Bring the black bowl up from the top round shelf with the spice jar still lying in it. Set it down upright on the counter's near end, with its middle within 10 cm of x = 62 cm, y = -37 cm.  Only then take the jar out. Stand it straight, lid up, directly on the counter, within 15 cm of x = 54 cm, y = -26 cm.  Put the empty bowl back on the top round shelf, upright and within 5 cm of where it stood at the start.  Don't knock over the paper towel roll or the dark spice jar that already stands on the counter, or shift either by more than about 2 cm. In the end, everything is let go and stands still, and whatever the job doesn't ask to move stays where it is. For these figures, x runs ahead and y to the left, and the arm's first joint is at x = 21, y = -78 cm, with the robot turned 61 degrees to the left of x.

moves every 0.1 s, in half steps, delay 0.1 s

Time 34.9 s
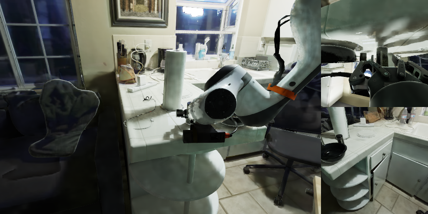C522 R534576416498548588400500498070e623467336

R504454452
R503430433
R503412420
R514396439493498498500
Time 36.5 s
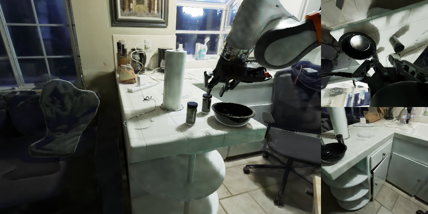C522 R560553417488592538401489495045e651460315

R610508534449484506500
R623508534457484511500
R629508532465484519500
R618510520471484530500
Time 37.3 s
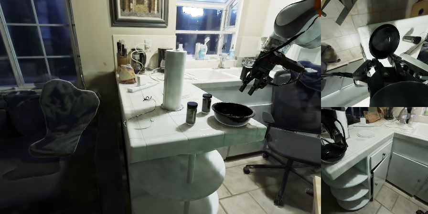C522 R598555430458591507409459491041e663461318

R548508487481484552500
R543506489483486553500
R540504494483486553500
R542506499483486553500
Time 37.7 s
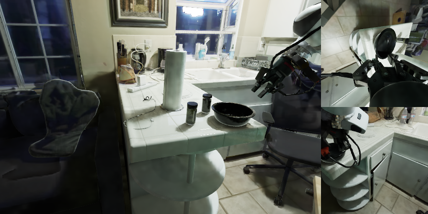C522 R608556429437578500423437491041e667462319

R543506506484486550500
R537524514486488543500
R528540519488488536500
R511552519490488521500
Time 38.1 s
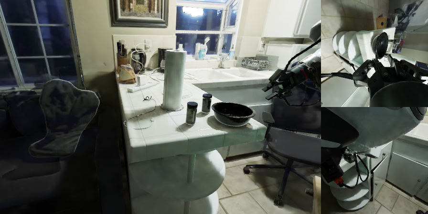C522 R617557427415553494448415494041e664462327

R496558518494488507500
R487546517495488498500
R483526513496490495500
R489510510497492497500
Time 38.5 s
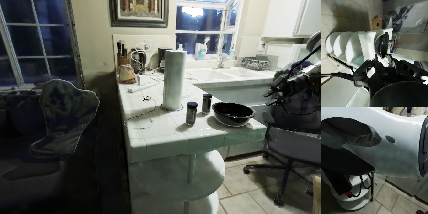C522 R618564428414550492451413494041e656463336

R490498508497492499500
R493494505496494501500
R492496503496494501500
R492500503496494501500
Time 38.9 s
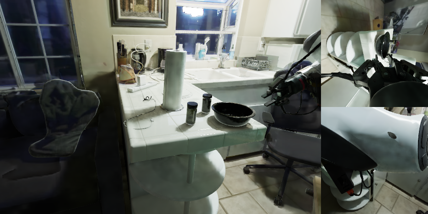C522 R617564429414550490450414493041e653463339

R494504502
R496506501
R499504503
hold
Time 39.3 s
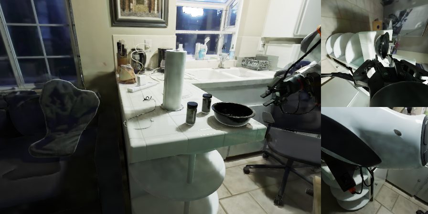C522 R616564430414550487450413493041e650464341

hold
R501496497
R501496497
R499496496
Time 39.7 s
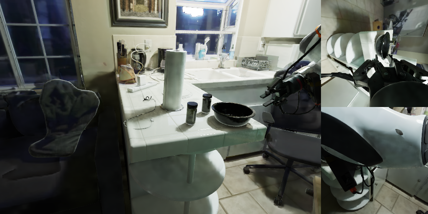C522 R617565430415550487450414493041e649464342

R499496496
R499496496
R485504493
R472510489
R447524479
R428538473
R437538479
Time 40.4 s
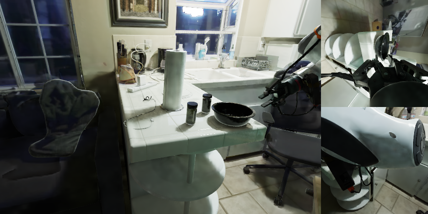C522 R611566428414549486451413493041e649464342

R437540479
R443538483
R457530488503504497500
R469524492503504497500
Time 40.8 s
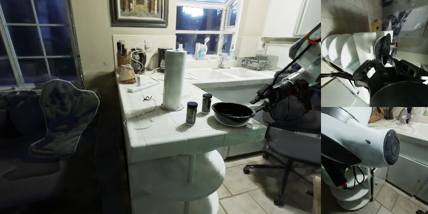C522 R603571425414549486452413493041e648464342

R479518495
R487512499
R491510499
R493508498503504497460
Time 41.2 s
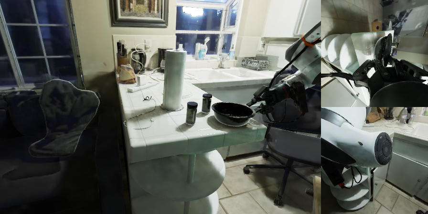C522 R600573425414549486452413494041e647464342

R496508500503504497460
R495508498503502497461
R495504498502502499471
R497502497500502500480
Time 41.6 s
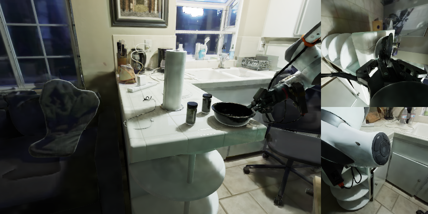C522 R600573425414550487451413493016e647464341

R499500498500502500488
R502500499500500500493
R502500499500500500493
R501500502500500500493
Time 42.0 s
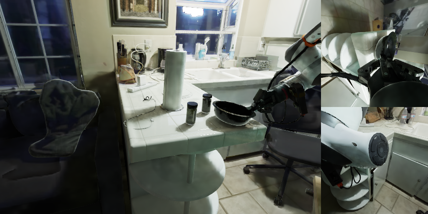C522 R600574424414550488450413493006e648463340

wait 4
R501492502
R501484502
R501464502
R503446501
R504442499
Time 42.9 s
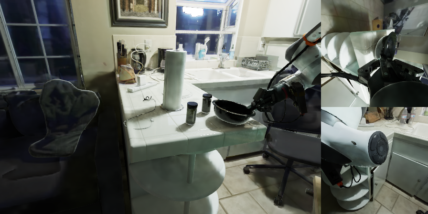C522 R599571425414550489451413492006e650463338

R505444496
R507460495
R507478495
R506492493496498495493
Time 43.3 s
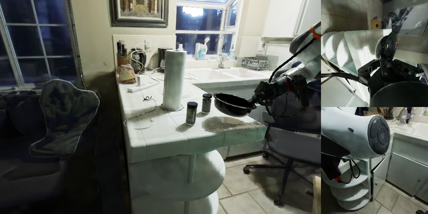C522 R599564425413548490452413492006e655462335

R506502493496498495493
R505504492494498496493
R506504493494498496493
R504502494496498495493
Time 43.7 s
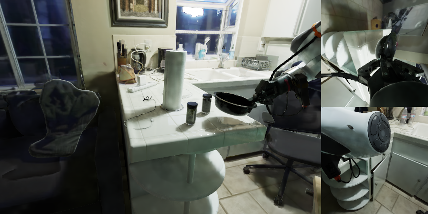C522 R599564425413549489452413492006e656462334

R503500497
hold
R501496502
R501496504
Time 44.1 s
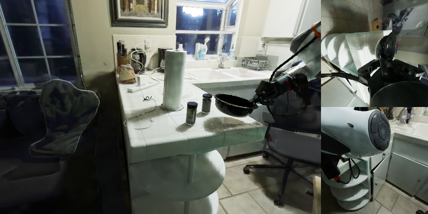C522 R600564424414550488450414493006e656462334

hold
hold
hold
hold
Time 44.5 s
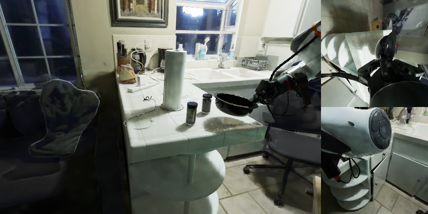C522 R600564425414550488450414493006e656462334

hold
R514500516500502500493
R529500532
R547498553498506501493
R559500568498506501493
R565504578498508501493
R547508564
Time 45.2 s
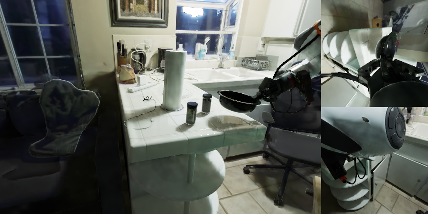C522 R608562432414550492450414496006e653463337

R546512566501504502493
R545512571501502502493
R555508580503504501493
R546510566
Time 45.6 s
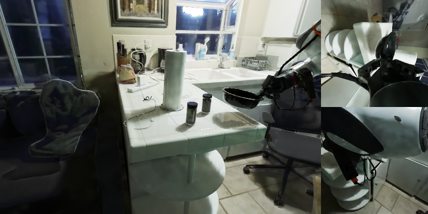C522 R614561439414550494450414498006e648465344

R546510568504502500493
R548508572503504503493
R556504582503504503493
R544506567
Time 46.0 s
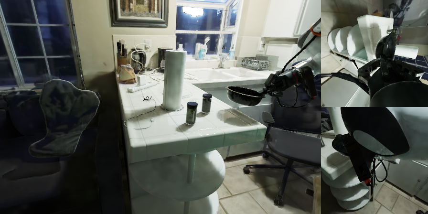C522 R622561448414551497449414501006e643468352

R544508569505502502493
R546508573505502502493
R554506583505504502493
R542506568
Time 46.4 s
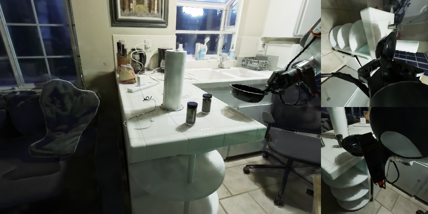C522 R631561458414551500449414502006e642474361

R544510569503502503493
R546514573503502503493
R554516583501504504493
R542514568
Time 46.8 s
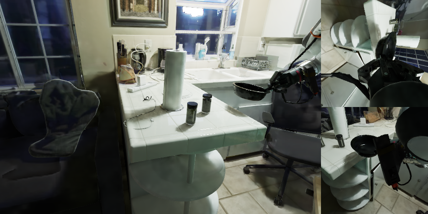C522 R639562466414551503449414503006e643479369

R539536560501504504493
R535554555
R538568556501504504493
R531582544
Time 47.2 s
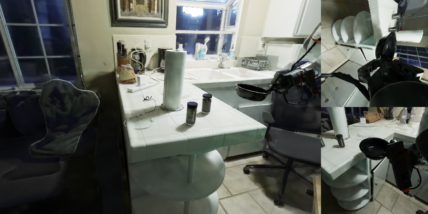C522 R645566472414551506449414505006e645485375

R522594530503502503493
R514598520
R506574517505500502493
R506574517507502502493
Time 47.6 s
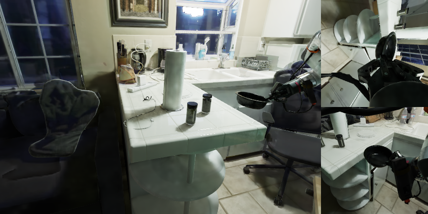C522 R648581474414551506450414508006e647492382

R506578515509504501493
R505588513511504500493
R504572511509504501493
R505578507509504501493
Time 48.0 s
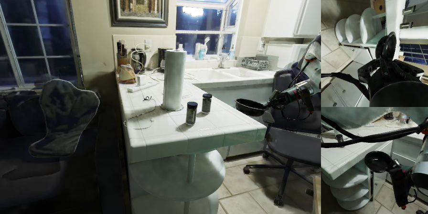C522 R649590474414551506450414509006e647496385

R504582505509504501493
R505592502510504503493
R504574505510504503493
R500578496509502501493
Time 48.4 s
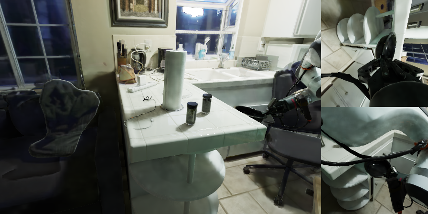C522 R649603472414551507450414509006e648501388

R498580490509502501493
R494586483510500498493
R496568489511500500493
R492566477508498499493
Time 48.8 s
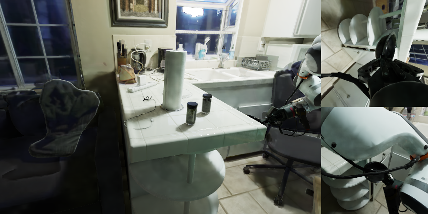C522 R648613469414551506450414509006e648505390

R488566468508496499493
R484572457510496498493
R488558466510496498493
R482556458508494497493
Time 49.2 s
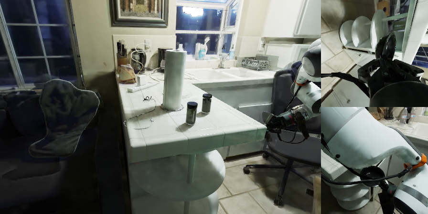C522 R645623462414550504450414507006e647508392

R480554450508492497493
R473558438507488495493
R479548448507490495493
R473550444506488493493
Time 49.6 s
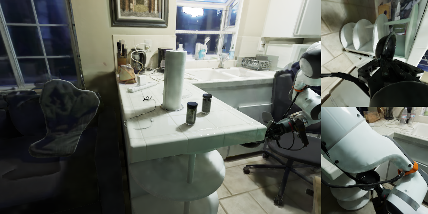C522 R642628456413550501450413505006e645509392

R468550441508488493493
R460556432507486491493
R469544445505488492493
R459540447505488492493
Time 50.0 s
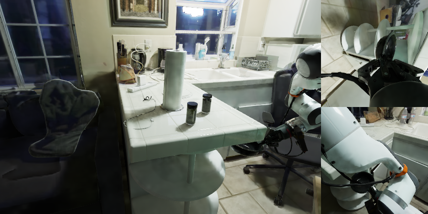C522 R637635448414551497449414501006e642510392

R450536452505488492493
R440538447507488491493
R453530460508492493493
R445522465507494491493
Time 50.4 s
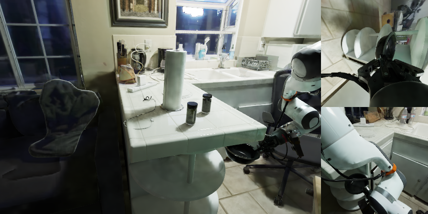C522 R629641441416553492446416499006e637510391

R437516472508496493493
R423514477510496492493
R440508482510498492493
R441510483510498492493
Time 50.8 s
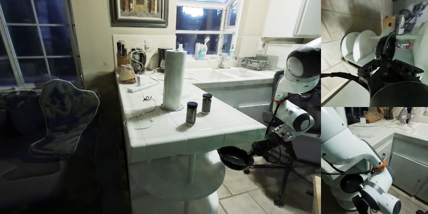C522 R617644436418556487444418496006e631509389

R448512485509500495493
R450512486509502495493
R457514488509502495493
R471510491507502495493
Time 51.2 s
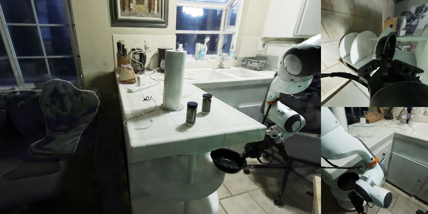C522 R608647434420558486442419494006e626508388

R481512494508504497493
R489514498508504497493
R493516498508506497493
R495518498508504497493
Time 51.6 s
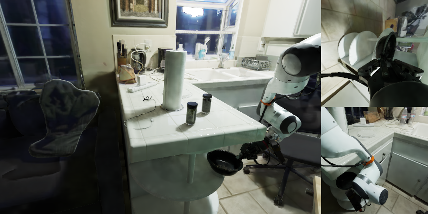C522 R604648433420559486442419493006e624508387

R495520498508504497493
R495524498508502497493
R495526498508502497493
R499526498508502497493
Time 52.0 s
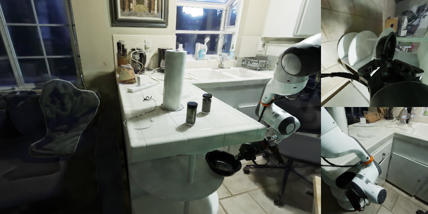C522 R603649433420559486442419494006e624508387

R504524500508502497493
R507522502508502497493
R508518504508502497493
R508518504508502497493
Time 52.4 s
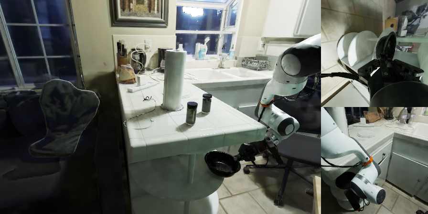C522 R602650432420559486442419494006e624509387

R508518504508502497493
R506516500
R504510499
R501506497
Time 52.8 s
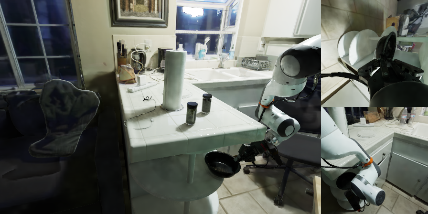C522 R603651433420559489441420492006e623509387

hold
R501502497499500498535
R501502497499500498535
R501502497499500498533
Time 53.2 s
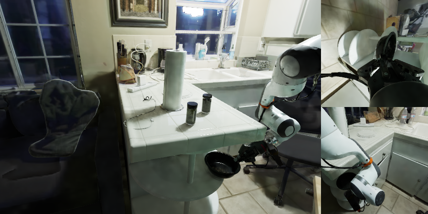C522 R603652433421560489441420491012e623509387

R502500499499500498525
R505498502498500501516
R503496503498502501508
R503496503
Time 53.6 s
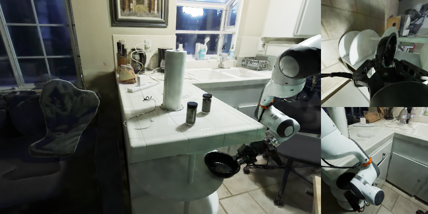C522 R603652433421561489440420491042e622509387

R501496502
R498496501
R498496501
R498496501
R498496501
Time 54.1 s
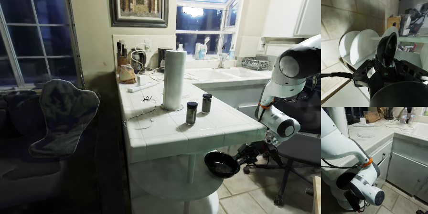C522 R603652433421561489440421492042e622509387

R498496501
R504494500
R511494502
R534490505
